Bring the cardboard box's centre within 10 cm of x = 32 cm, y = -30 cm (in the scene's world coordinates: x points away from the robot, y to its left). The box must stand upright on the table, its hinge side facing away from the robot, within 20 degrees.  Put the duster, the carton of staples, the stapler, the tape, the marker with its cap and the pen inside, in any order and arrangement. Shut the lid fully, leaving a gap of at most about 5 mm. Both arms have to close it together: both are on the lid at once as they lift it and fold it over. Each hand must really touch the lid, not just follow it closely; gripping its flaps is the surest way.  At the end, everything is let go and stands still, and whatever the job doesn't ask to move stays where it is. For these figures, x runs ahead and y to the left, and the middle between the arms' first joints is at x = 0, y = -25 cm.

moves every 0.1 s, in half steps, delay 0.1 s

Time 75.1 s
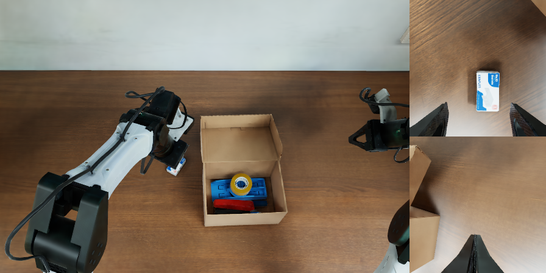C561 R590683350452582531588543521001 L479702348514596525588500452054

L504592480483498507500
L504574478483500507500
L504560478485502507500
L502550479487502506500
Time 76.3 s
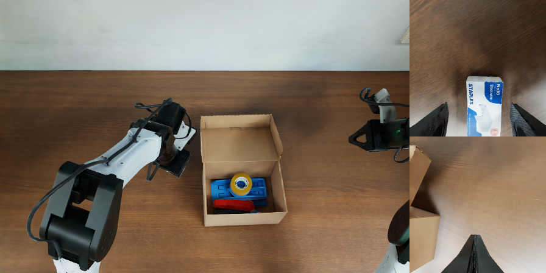C561 R590683350452582531588543521001 L480713346512598519588499452054

hold
hold
L499500498500500500460
L500500500500500500460
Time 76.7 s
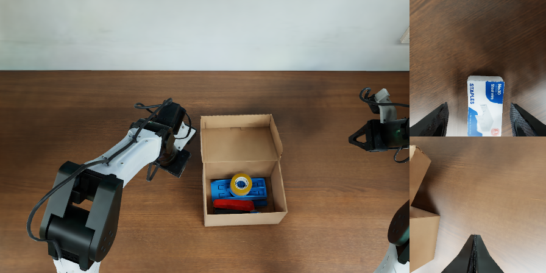C561 R590683350452582531588543521001 L480713346511598519588499452033

L500500500500500500468
L500500500500500500472
L500500500500500500472
L500498500500500500472
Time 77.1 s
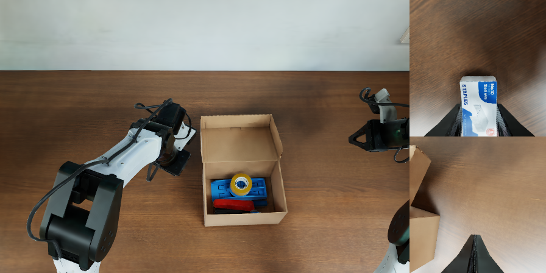C561 R590683350452582531588543521001 L480713346511598519588499452029

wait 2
L495452491
L488406481
L485352479
L491304499517500493490
L496286516526500490490
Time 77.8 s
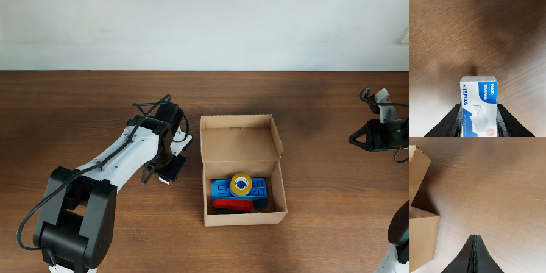C561 R590683350452582531588543521001 L477701337507599507588497452029

L498300513526500490490
L520340504520516492490
L544368499517532495490
L595402488518562497490
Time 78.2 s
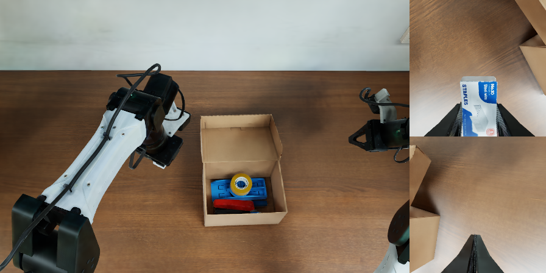C561 R590683350452582531588543521001 L477679336509599512587499450029

L636430481518584497490
L659476474514598498490
L663510471510602499490
L656534471510602499490
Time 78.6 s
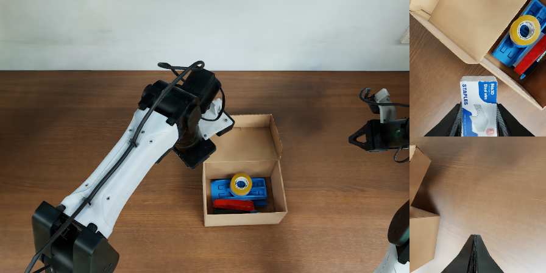C561 R590683350452582531588543521001 L502671331514598513554503416029

L653542474511604496490
L619544485510580493490
L588546492508556491490
L546522501506532492490
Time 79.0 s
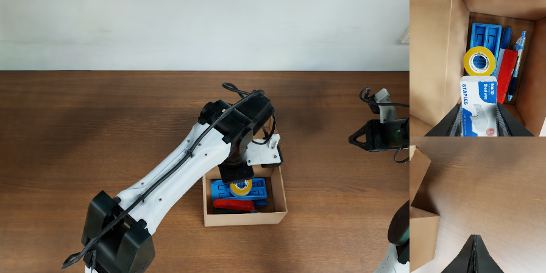C561 R590683350452582531588543521001 L522682327518598509514507401029

L521506500502518493490
L512500498498510494490
L510498499498508494490
L510498499498506494490
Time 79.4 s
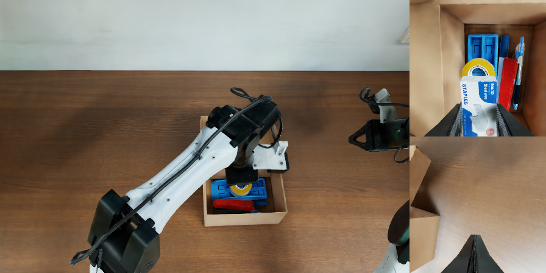C561 R590683350452582531588543521001 L523683327518598509508508401029

L510496499498506494490
L511496501498504494490
L507496502
L506494505
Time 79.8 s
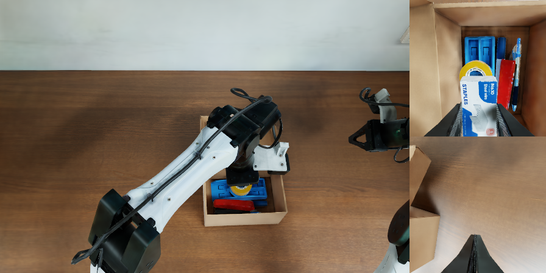C561 R590683350452582531588543521001 L524684326520598507506506400029

L504490505
L502492508
L502494506
L499496504
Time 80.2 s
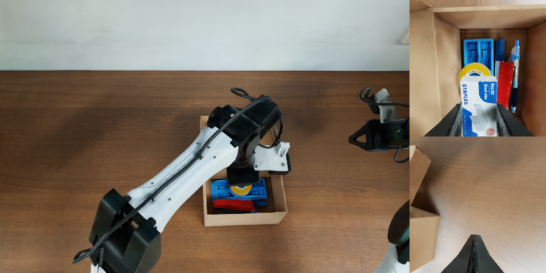C561 R590683350452582531588543521001 L525683326521597507506506400029

L499496502
hold
L498522501
L494548502
L485576492
L483584484495500506490
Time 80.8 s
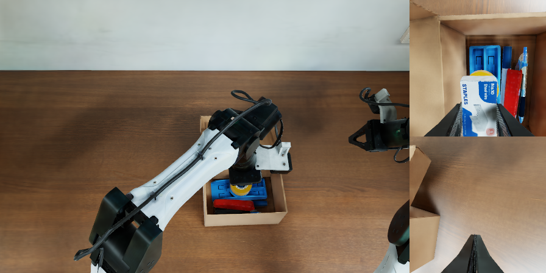C561 R590683350452582531588543521001 L527688328523597510506508401029

L483568486
L483554486
L484530488
L484514490
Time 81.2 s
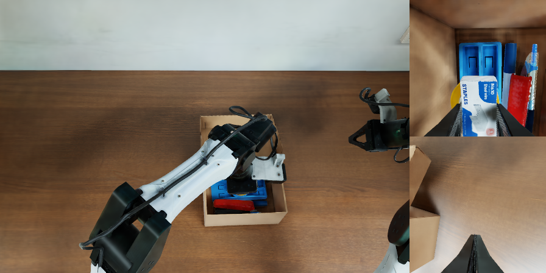C561 R590683350452582531588543521001 L526699327523597509505508400029

L485508492
L487506491
L487506491
L487506491
L488502495
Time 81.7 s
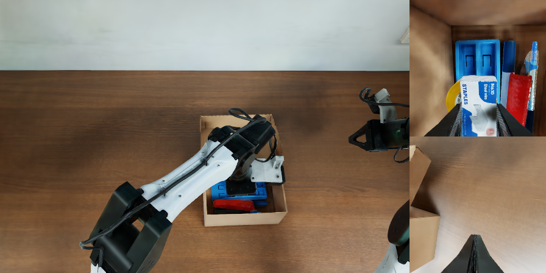C561 R590683350452582531588543521001 L525700326522597508505507400029

L493496498
L494492500
L494492502
L496492501
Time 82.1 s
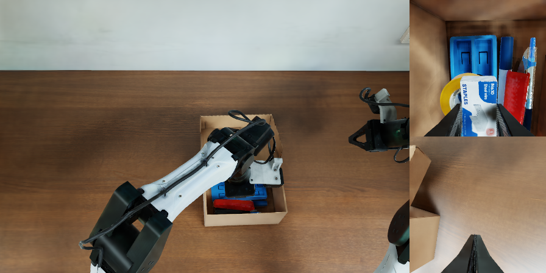C561 R590683350452582531588543521001 L525701326521597507505506400029

L497494503
L497492503
L499492504
L499494504
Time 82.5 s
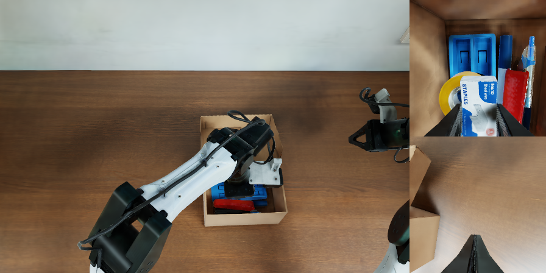C561 R590683350452582531588543521001 L525700326521597507505506400029

L499496502
L501496502
hold
hold
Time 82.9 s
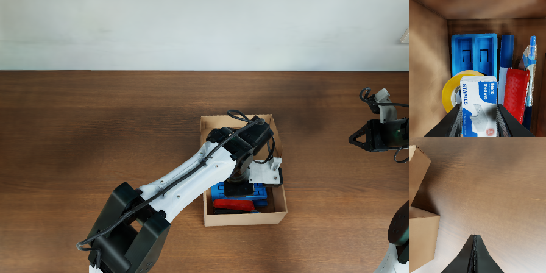C561 R590683350452582531588543521001 L524700326521597508505507400029

hold
R473512515481516512500 L500500500500500500514
R446522527462530526500 L500500500500500500514
R423534542452544542500 L501454502500500500512
R408544547449550553500 L500410500
